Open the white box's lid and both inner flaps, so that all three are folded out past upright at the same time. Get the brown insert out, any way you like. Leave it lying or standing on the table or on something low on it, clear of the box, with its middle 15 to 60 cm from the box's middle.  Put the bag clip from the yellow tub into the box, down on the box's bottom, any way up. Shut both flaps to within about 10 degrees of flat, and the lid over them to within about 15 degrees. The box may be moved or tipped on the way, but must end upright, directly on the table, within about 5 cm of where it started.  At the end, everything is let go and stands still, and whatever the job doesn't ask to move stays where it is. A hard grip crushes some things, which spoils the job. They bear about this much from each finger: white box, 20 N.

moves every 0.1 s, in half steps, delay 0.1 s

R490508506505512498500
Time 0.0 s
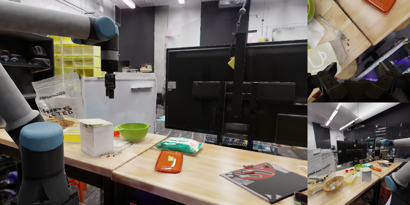C507 R453524476499600501535501406085

R478516511510522498500
R453536525521550495500
R429554537531574493500
R409570545539592491500
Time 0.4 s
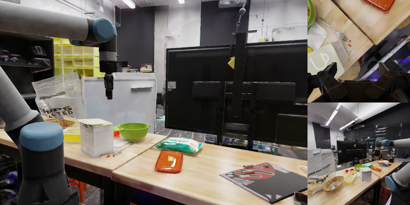C507 R451526478501600505526505404085

R396580552546606490500
R391584553549612489500
R388586554550616490500
R385590555550616490500
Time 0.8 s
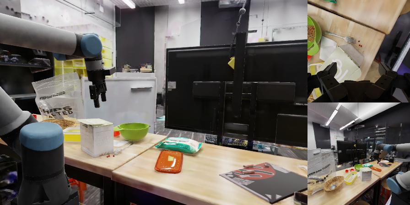C507 R440534484511597520486521403085

R384596557553618489500
R401606552545602492500
R417616551539586494500
R438604540530562495500
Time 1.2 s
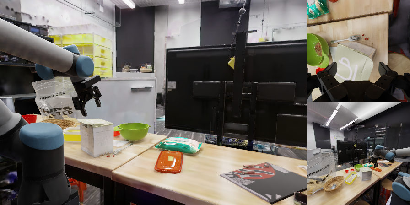C507 R429544490526592529450539423085

R461590527520540497500
R476562515510522498500
R488540505504510500500
R493524501
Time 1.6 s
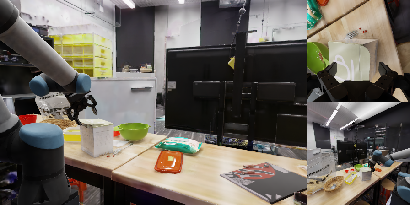C507 R423555495534588532436547439085

R496514498
R497510496
R497508496
R497506496
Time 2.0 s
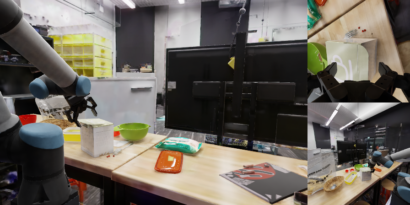C507 R422556495534588532435547440085

R499504497
hold
hold
hold
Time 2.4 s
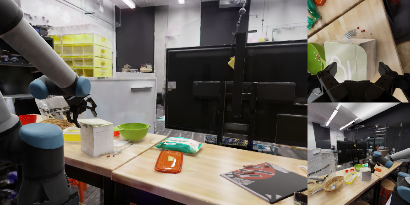C507 R422557495534588532435547440085

hold
R506500505
R513502509
R527506521
R541510530
R542494531
R541476533
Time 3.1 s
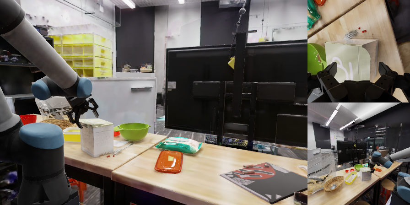C507 R425558496534589531435546440085

R535448527
R530426525
R534404529
R538388536
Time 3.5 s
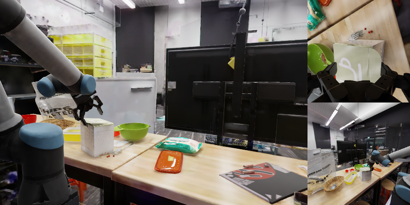C507 R429554500534589531435546440085

R553378550
R567374562
R584384578
R598394589
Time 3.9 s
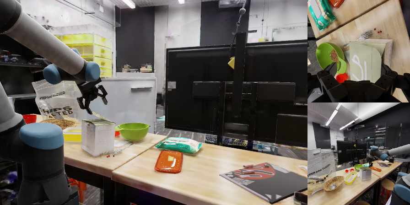C507 R435540505534589532435546440085

R612420601
R621440610
R624472612
R623496614
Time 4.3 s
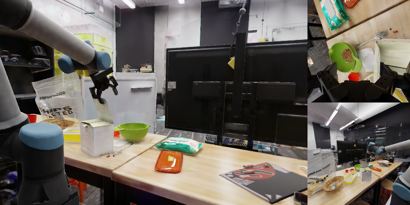C507 R447530517534589532435547440085

R610516600
R595530586
R572530565
R552526547
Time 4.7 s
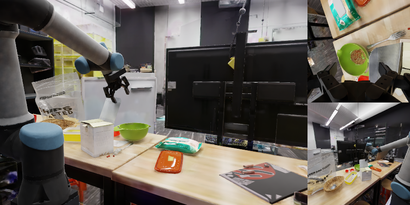C507 R460531529534589531435546440085

R533518531
R522508518
R512502511
R508500506
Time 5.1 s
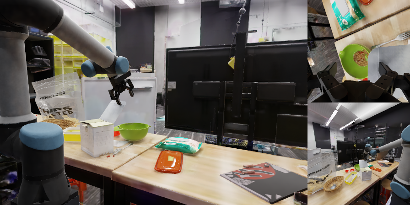C507 R464534533534589531435546440085

R506498505
R504496505
R504496502
R504496502
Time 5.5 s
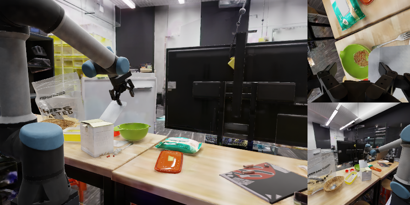C507 R465534533534589532435546440085

hold
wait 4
R479502489
R460504477
R416504449
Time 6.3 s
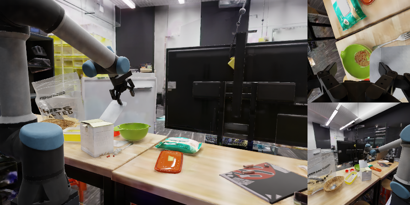C507 R465534533534588532435547440085

R376506426
R346524406
R327540394497498501500
R327572391494498503500
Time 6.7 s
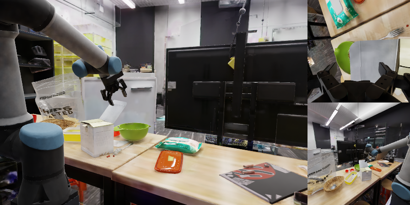C507 R452535526534588532435547440085

R331596391492498507500
R367604413492500507500
R402604433495500506500
R439584457
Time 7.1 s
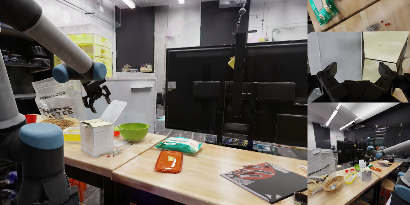C507 R433544515532590530434544439085

R464564474
R481542485
R489526490
R494516495
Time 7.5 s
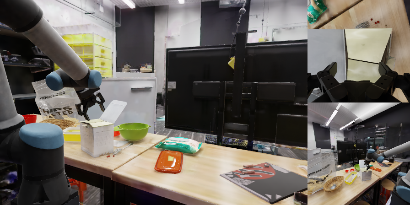C507 R428553511531591529434543438085

R496510495
R497506496
R497506496
R497504496
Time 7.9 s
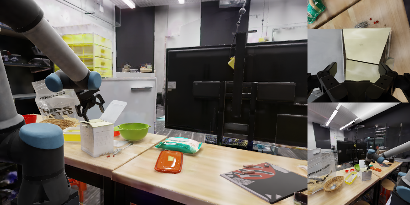C507 R427554511531591529434542438085

R499504497
hold
hold
hold
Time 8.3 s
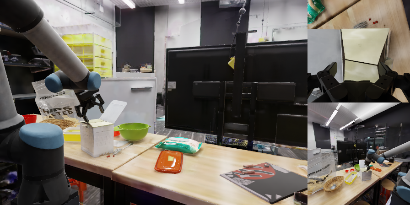C507 R427554510531591529434542438085

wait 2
R500502500
R502504501
R502510501
R502516501
R504518502
R504518502
R504516502
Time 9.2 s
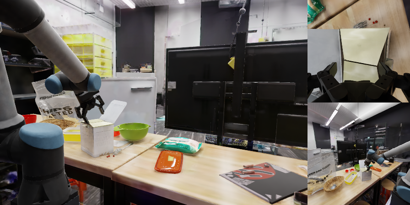C507 R427556510531591529434542438085

R504512502
R502508501
R502506501
R502504501
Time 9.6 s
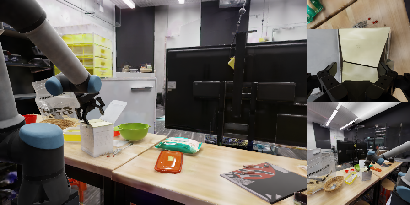C507 R427557511531591529434542438085

R504502502
R507500504
R508500506
R511498508
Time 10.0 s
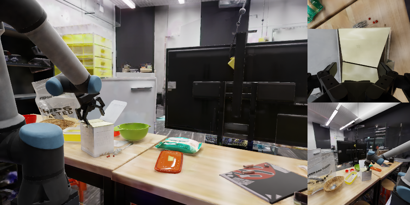C507 R428558511531591529434542438085

R512496511
R512492511501500498500
R511490513502500496500
R509484509506500492500
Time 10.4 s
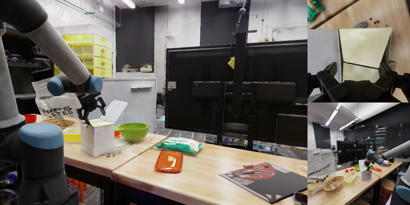C507 R429558511531591529434542438085

R507480508511502488500
R507474504515504485500
R504472500516508482500
R507468495517518480500
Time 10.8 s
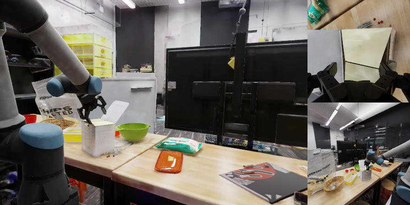C507 R430556512535588532435547440085

R507464490517526480500
R513458484515540481500
R517454477513552484500
R522452471508564489500
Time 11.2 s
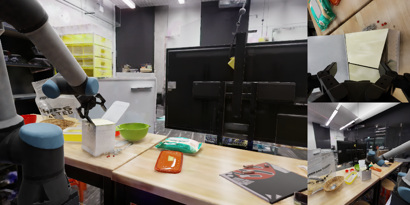C507 R431553511545583533434556450085

R527450465506574492500
R536450458502584496500
R544448451502590501500
R557452442501586507500
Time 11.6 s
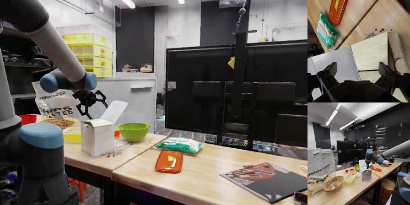C507 R435548507556581519424559472085

R569454437500578513500
R577464430500564518500
R582474425501552521500
R574488428501536516500
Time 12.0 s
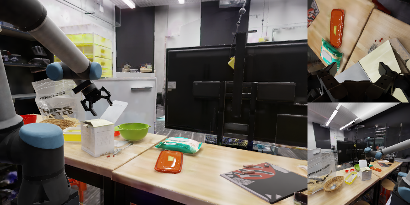C507 R442543500555583501417555498085

R567500431502526510500
R551504445502516505500
R538508457501508503500
R524506472
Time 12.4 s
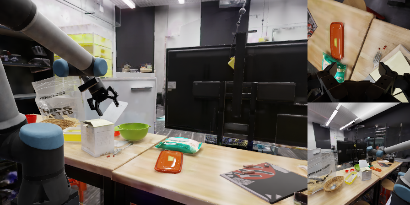C507 R451543492550586494414551509085

R513502484
R506500492
R502498496
hold
